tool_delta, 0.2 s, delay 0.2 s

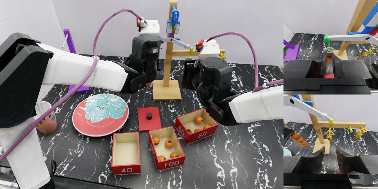R 170 387 524, -3 10 99, 100 -1 3, 42. L 16 351 570, 6 15 99, 100 -1 -6, 15. Camera 552, -1 68 73, 100 2 0

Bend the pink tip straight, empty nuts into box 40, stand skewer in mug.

R500500500500500500499 L520498473500500500485
